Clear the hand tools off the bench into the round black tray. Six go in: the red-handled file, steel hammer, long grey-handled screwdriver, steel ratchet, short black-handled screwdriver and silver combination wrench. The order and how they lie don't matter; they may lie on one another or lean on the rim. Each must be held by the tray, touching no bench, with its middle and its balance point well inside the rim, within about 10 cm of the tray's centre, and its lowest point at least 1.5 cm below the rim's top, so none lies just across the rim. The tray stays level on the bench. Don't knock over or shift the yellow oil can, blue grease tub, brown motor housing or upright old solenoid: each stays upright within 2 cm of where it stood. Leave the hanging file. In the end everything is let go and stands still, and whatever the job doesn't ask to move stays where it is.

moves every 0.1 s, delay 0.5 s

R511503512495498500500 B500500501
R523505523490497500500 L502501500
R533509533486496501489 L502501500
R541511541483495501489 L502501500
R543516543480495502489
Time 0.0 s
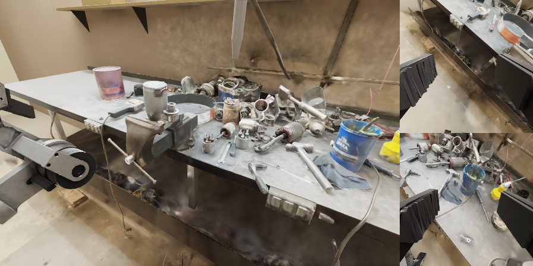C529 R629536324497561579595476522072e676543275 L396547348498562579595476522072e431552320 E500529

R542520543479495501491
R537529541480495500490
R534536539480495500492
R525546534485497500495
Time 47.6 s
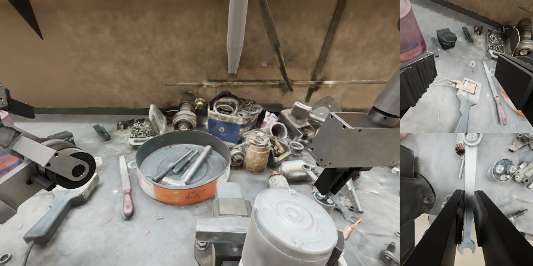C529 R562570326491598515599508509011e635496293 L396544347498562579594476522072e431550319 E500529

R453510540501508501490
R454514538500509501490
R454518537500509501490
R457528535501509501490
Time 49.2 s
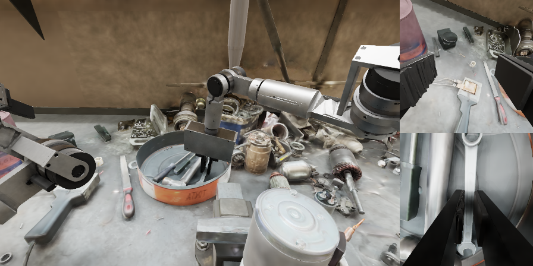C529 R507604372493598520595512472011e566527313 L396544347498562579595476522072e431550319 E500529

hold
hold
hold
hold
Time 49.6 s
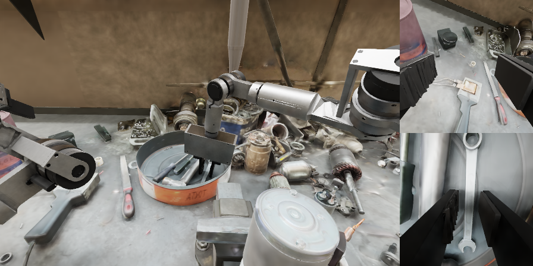C529 R507606372493598520595512472025e567527313 L396544347498562579595476522072e431550319 E500529

hold
R502484499
R504468497
R516458489
R527453480
R538460474496490501500
R545470469492481501500
R549478466492483501504
R550485464492485501500
R551489464493486501500
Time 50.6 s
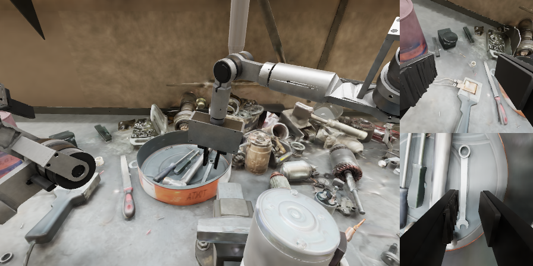C529 R514589367494598520595512472025e577516312 L396544347498562579595476522072e431550319 E500529

R550492464494486501500
R551494464493486501500
R551496464493487501500
R551499464494487500506
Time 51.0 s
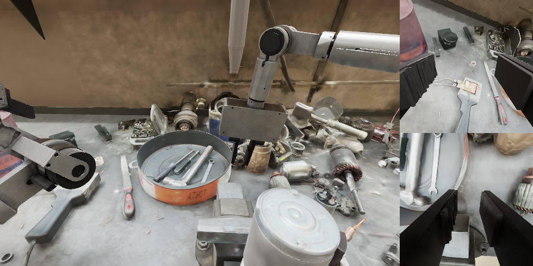C529 R532580354490599507599510494028e598506311 L396544347498562579595476522072e431550319 E500529

R551501463494487499506
R550503463494487498500
R550505464494487498500
R550508464493486498500
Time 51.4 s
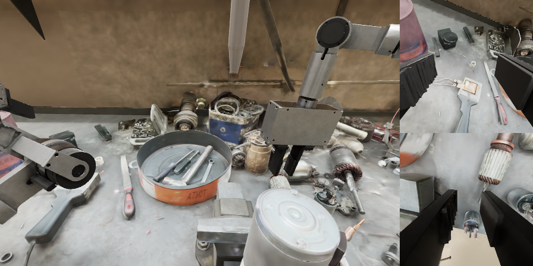C529 R554577338489599494598512515029e622504307 L396544347498562579594476522072e431550319 E500529

R550510464493485498500
R549514464492482497506
R547517463491480497506
R541523465495489498500
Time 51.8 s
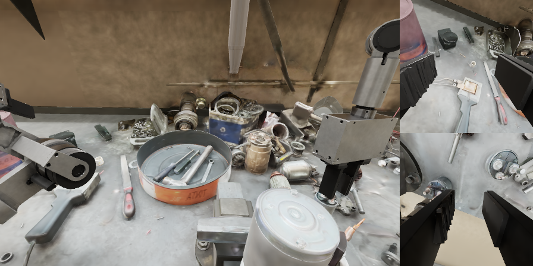C529 R577578322494598482593512534034e641507300 L396544347498562579594476522072e431550319 E500529

R535529469
R521526478
R510522487
R505512494
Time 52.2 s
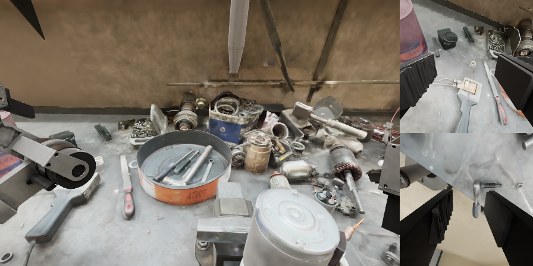C529 R602584304507595469579514560040e657515291 L396544347498562579594476522072e431550319 E500529

R501503498
hold
hold
hold
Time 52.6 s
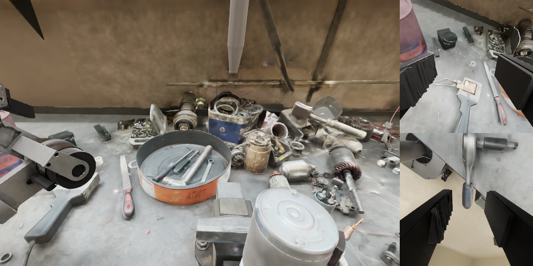C529 R612594295508595469578513561040e666522284 L396544347498562579595476522072e431550319 E500529

R499509497
R498518494500501501500
R500519493
R502519493
R502514495
R501510496
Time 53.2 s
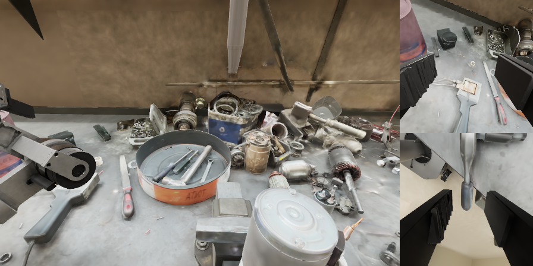C529 R613597294508595469578514561040e668523283 L396544347498562579594476522072e431550319 E500529

R500505498500500500461
R501501499500500500461
R500500500500500500481
R500500500500500500481
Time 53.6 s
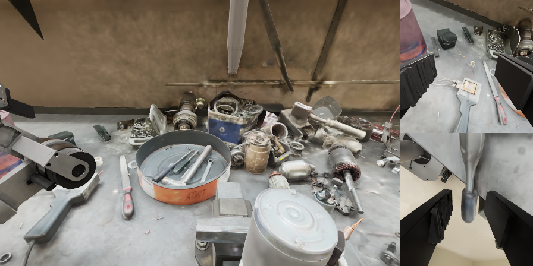C529 R612605291507595469578514561040e669525282 L396544347498562579594476522072e431550319 E500529

R500501500500500500481
R500490500
R501479500
R499465501
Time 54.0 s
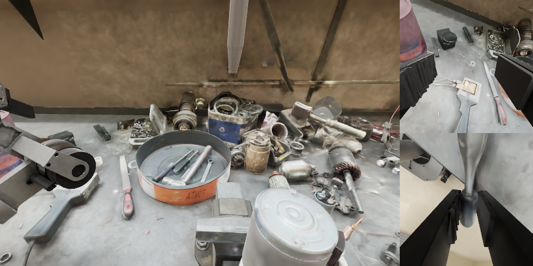C529 R613607290507595469578514561020e669526282 L396544347498562579594476522072e431550319 E500529

R499453501
R498455502
R498460502e495487499
R499479502e497490499
R499496502
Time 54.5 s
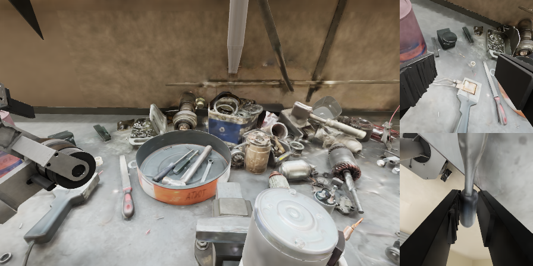C529 R614598290508594468578514560020e669525281 L396544347498562579594476522072e431550319 E500529

hold
hold
R493487506
R485473512
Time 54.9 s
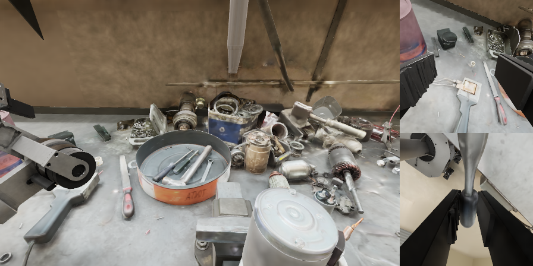C529 R613582290507595469578514561020e668522281 L396544347498562579594476522072e431550319 E500529

R470474524502495500490
R458480534504489499490
R455486537507485498490
R453490538508482499490
R452493538507483499490
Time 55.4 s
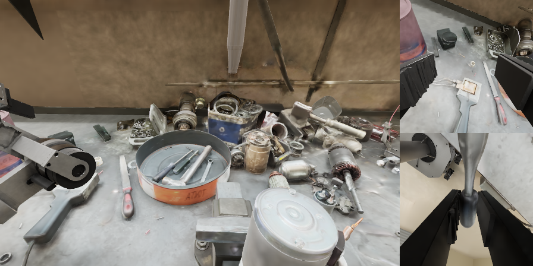C529 R611578292507595469578514560020e664518283 L396544347498562579594476522072e431550319 E500529

R452495538507486499490
R452497538506487499490
R451499538506486499490
R451502537506486499490
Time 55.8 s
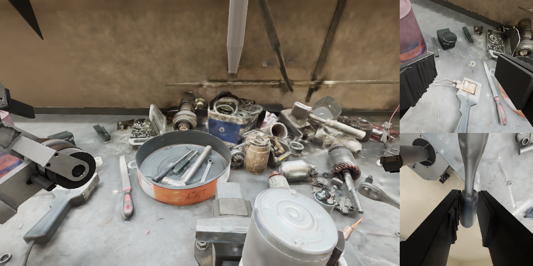C529 R593569306512597478566508574020e646505293 L396544347498562579594476522072e431550319 E500529

R451503537506487500490
R451505538506487501490
R451507538506487502490
R451509537505487502490
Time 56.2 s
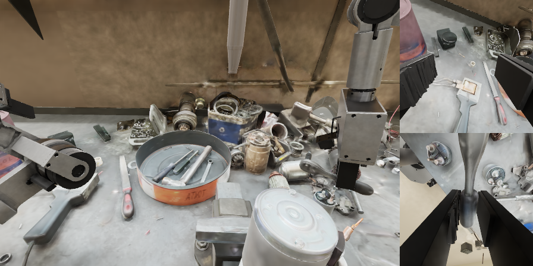C529 R571567323516598492548499588020e624499302 L396544347498562579594476522072e431550319 E500529

R451510536505486502490
R451513536506486502490
R452515536506486502490
R454522535507483503490
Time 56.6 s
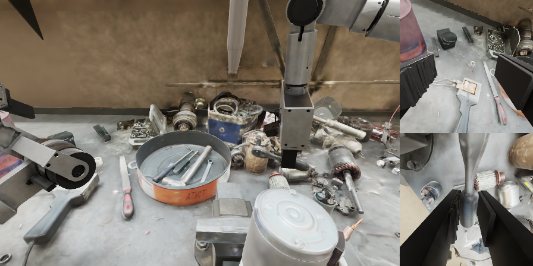C529 R547568343515599507526490596020e600501308 L396544347498562579594476522072e431550319 E500529

R455527534508480504490
R463537528504489502490
R468546523
R479546513
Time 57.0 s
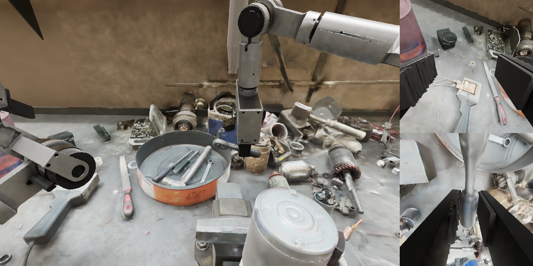C529 R528572357509598517508482598020e583507310 L396544347498562579594476522072e431550319 E500529

R489541505
R496529503
R499521500
R500510500500500500514
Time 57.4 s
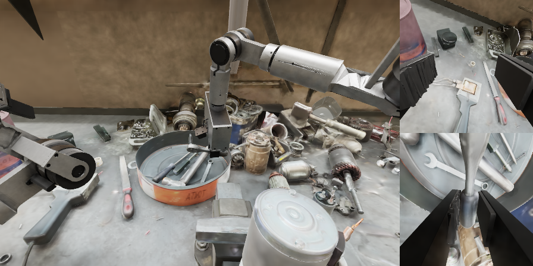C529 R510585371501596526489474596020e569518311 L396544347498562579595476522072e431550319 E500529

R501502500500500500513
hold
hold
hold
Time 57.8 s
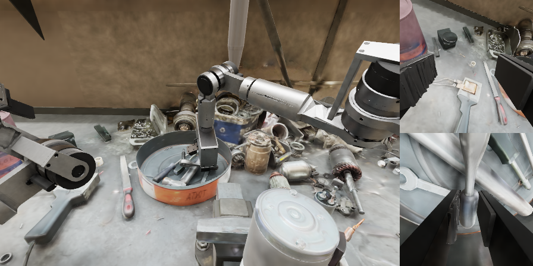C529 R505601374501597526489475596020e561529311 L396544347498562579594476522072e431550319 E500529

hold
hold
hold
hold
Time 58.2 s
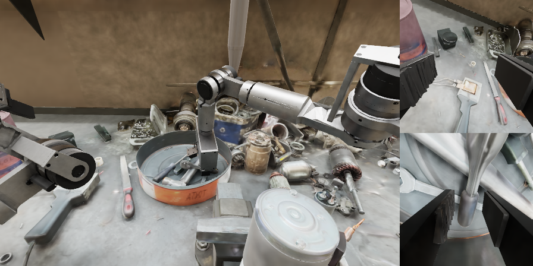C529 R505603374501597526489475596034e562529311 L396544347498562579594476522072e431550319 E500529

hold
R500486500
R500472500
R500456500503500502500
R500446499504500503500e509472493
R515448494501499500500
R528454488497500498500
R541468483
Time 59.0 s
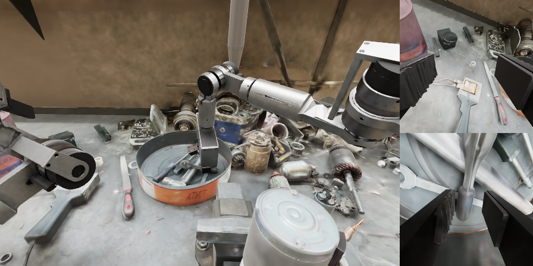C529 R506598374501597526489475596034e562527311 L396544347498562579594476522072e431550319 E500529

R547480480
R554486479
R555492478
R547494481
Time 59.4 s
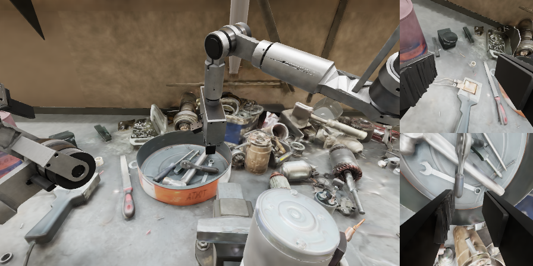C529 R512575371501597526489474596034e570515309 L396544347498562579594476522072e431550319 E500529

R539495483
R521497491
R505498499
hold
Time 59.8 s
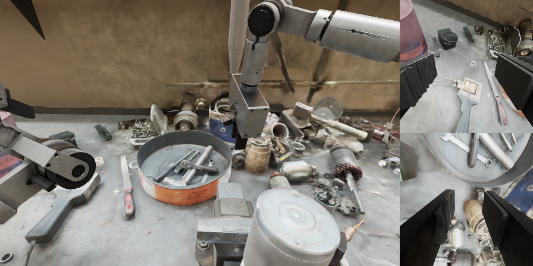C529 R534569361501597526488474596034e594504309 L396544347498562579594476522072e432550319 E500529

hold
hold
L500499501e500500500
L500497502501500500500e499501500
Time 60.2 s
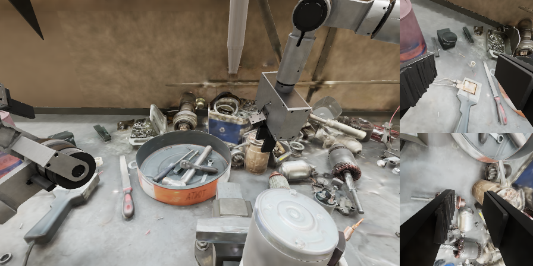C529 R544568357501596526489474596034e608501308 L396544347498562579595476522072e431550319 E500529

L500494504502499500500e498501501
L500490506503499501500e496502501
L501488508505500501500e495502502
L502485509505499500500e495502502
L503483510505499500500e493501502
L505481511506500501500e492502502
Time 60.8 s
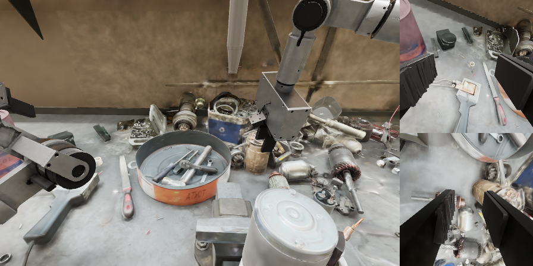C529 R544568357501596526489474596034e608501308 L397543348498560580594475522072e431550319 E500529

L508480511506501501500e492503502
L512480511506501500500e491503503
L515480511506501500500e490504503
L518482510505502501500e490504503
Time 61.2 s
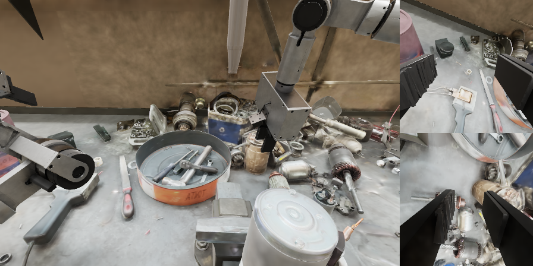C529 R544568357501596526489474596034e608501308 L398536352497554584594474521072e429550320 E500529

L522485510504503500500e489503502
L526487509503504500500e489504502
L529491508502505500500e489503502
L531496507500505499500e488504502
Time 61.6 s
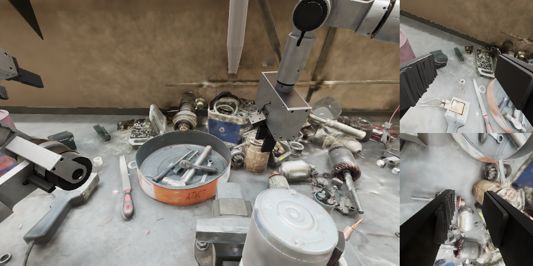C529 R544568357501596526489474596034e608501308 L403527357498545589595472517072e425551321 E500529

L533502505498505499500e488504502
L535508504496505499500e488504502
L535515502494505499500e488504502
L533521500493504500500e488504501
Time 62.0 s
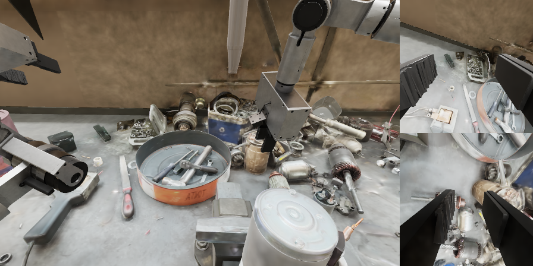C529 R544568357501596526489474596034e608501308 L415521361504541591595471509072e420553322 E500529

L532526498491503500500e488504501
L530531495489503500500e489503501
L526535493487502500500e489503501
L523539491486500500500e489503501
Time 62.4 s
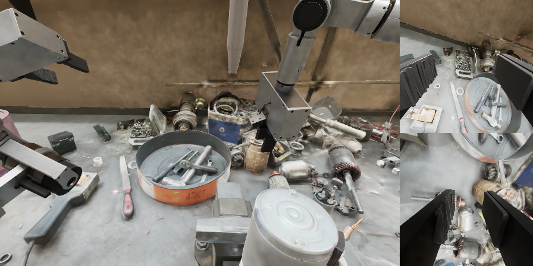C529 R544568357501596526489474596034e608501308 L428523363511545589595469504072e416554323 E500529

L519541489486498501500e489503500
L514542487485497501500e490503500
L511542484485497501500e491503500
L507540483485496502500e491503500
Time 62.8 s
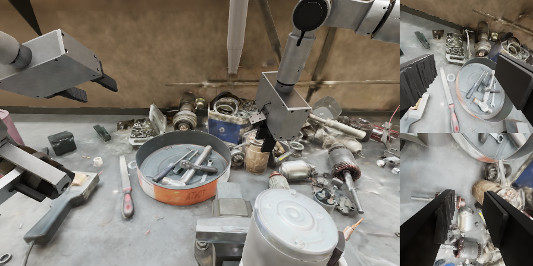C529 R544568357501596526489474596034e608501308 L443535361516557580595468504072e411556323 E500529

L503538483485495502500e492502500
L501536482486494502500e492503500
L499533482488494503500e493502500
L497528483489495503500e494502500
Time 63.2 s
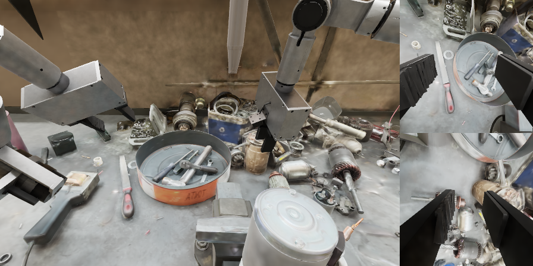C529 R544568357501596526489474596034e608501308 L451556355514576564594470515072e406557323 E500529

L496524485490495503500e495502500
L496520486492495502500e496501500
L497515489493496502500e497501500
L498511492495497502500e498500500
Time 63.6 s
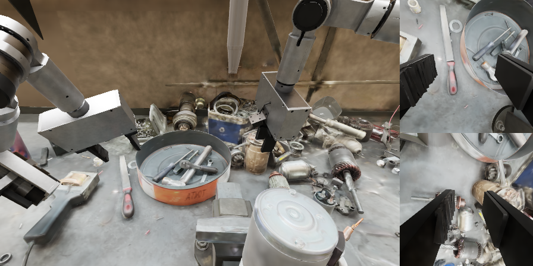C529 R544568357501596526489474596034e608501308 L453570348508587549593476527072e403558323 E500529

L498506496498498501500e498500500
L499502499e499500500
hold
hold
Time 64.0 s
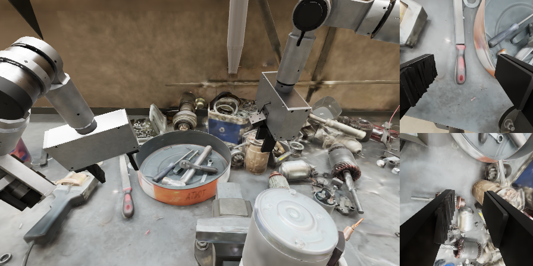C529 R544568357501596526489474596034e608501308 L451580342501593537592484537072e401559323 E500529

hold
hold
L499511503499499500489
L499522506499499500489
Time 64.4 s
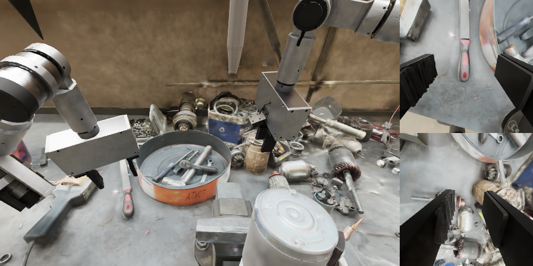C529 R544568357501596526489474596034e608501308 L451582340499594534591487539072e400559323 E500529

L498535509500499500482
L497545511500499500484
L497539510499499500495
L498529508
L498520505
L498514503
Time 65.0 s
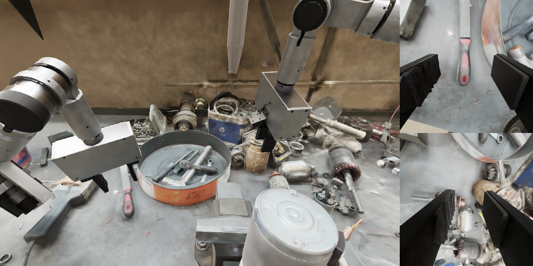C529 R544568357501596526489474596034e608501308 L451591343499594533590486541052e397564322 E500529

L500506502500500501460
L500501501500500501460
L500500500500500500472
L500500500500500500472
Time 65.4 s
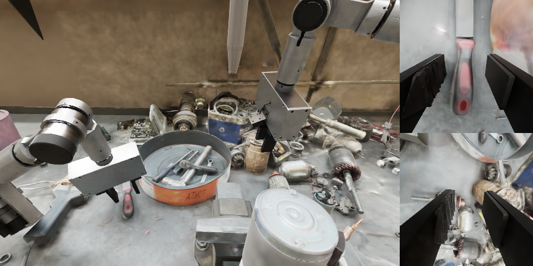C529 R544568357501596526489474596034e608501308 L450603346500594533590486541048e393572320 E500529

L500500500500500500472
L500490500
L500480500
L501464501
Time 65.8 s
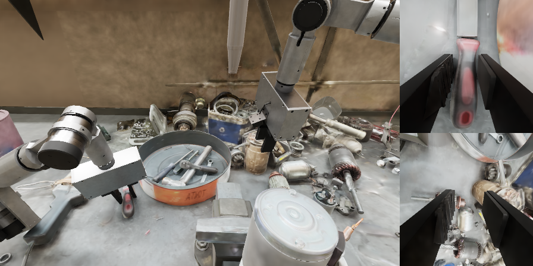C529 R544568357501596526489474596034e608501308 L450606347499595532590487542029e392573319 E500529

L501452501
L502452501
L501457500
L501476500
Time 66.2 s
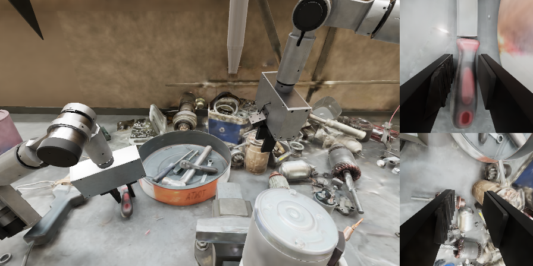C529 R544568357501596526489474596034e608501308 L449604347498595532590488542029e393571320 E500529

L502494501
hold
hold
hold
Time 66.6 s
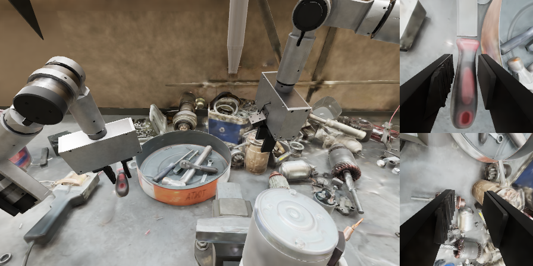C529 R544568357501596526489474596034e608501308 L449585347498595532590488543029e397561322 E500529

L502485503
L504469507
L508470513503510499490
L510477517505519500490
L510482519505522500490
L511485520506524500490
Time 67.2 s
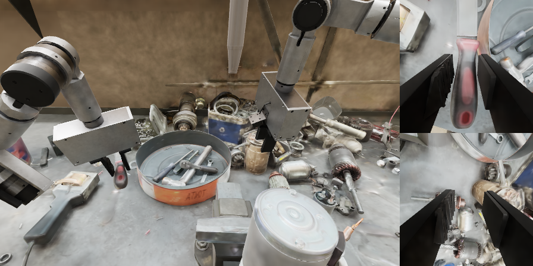C529 R544568357501596526489474596034e608501308 L449579348498595532590488542029e399555323 E500529

L511489523506524501490
L513491525506524501490
L513495525506524499490
L513498525505525498490
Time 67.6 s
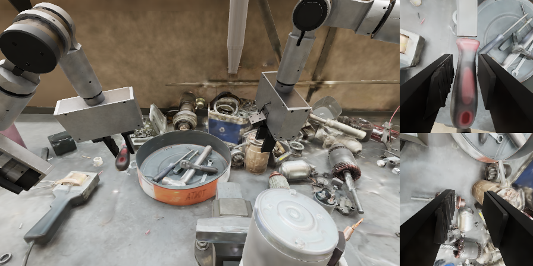C529 R544568357501596526489474596034e608501308 L454570353505593536597487522029e400549323 E500529

L513503525504524498490
L514507525504524497490
L513512523505525497490
L512516522505524497490
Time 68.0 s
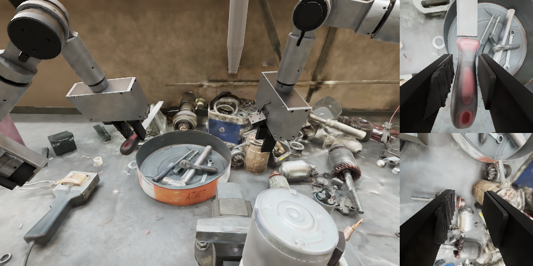C529 R544568357501596526489474596034e608501308 L460564363520589540597487481029e397547323 E500529

L510522518504523497490
L508528515503523497490
L506542513501512498490
L506555510
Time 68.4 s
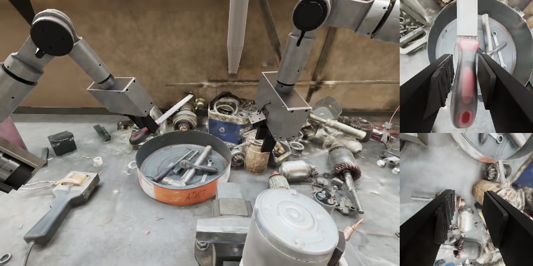C529 R544568357501596526489474596034e608501308 L466566374538585536582487444029e394550323 E500529

L503550505
L500540501
L499527500
L499519499
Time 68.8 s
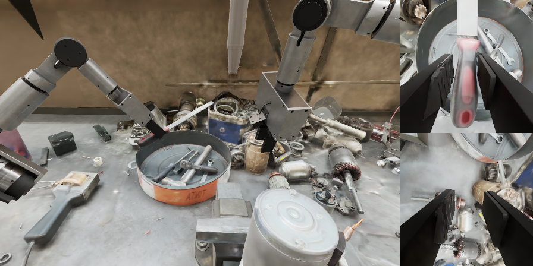C529 R544568357501596526489474596034e608501308 L470576383552581526558489419029e392557322 E500529

L500509499500500500514
L500503500500500500513
L500500500500500500505
hold
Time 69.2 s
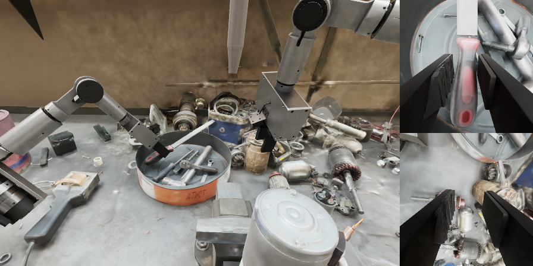C529 R544568357501596526489474596034e608501308 L471596385552582525557488419029e390568321 E500529

hold
hold
hold
hold
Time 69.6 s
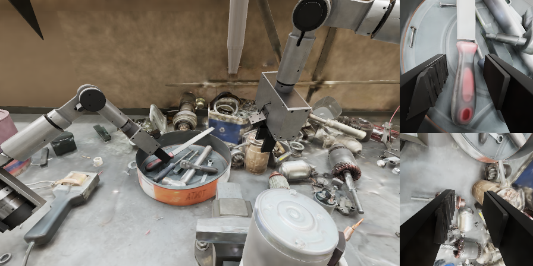C529 R544568357501596526489474596034e608501308 L471599384552582525557488419043e389570320 E500529

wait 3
L500485500
L500470500
L500454498
L499443494
L496449476
L493460459
L490476450
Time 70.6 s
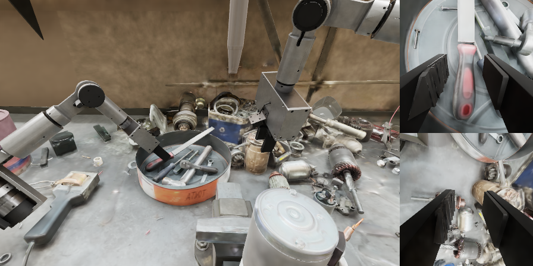C529 R544568357501596526489474596034e608501308 L471595384552582525557488419042e390568320 E500529

L489486445
L488492443
L488495443
L490496450
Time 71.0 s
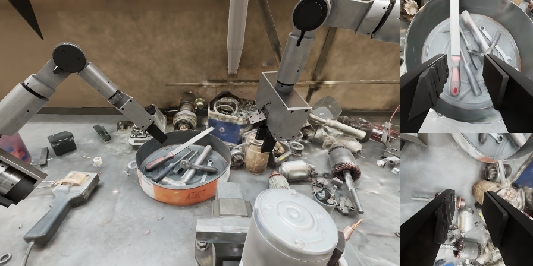C529 R544568357501596526489474596034e608501308 L470574376552582525557488419042e390558322 E500529

L492497458
L495498478
L499499496
hold
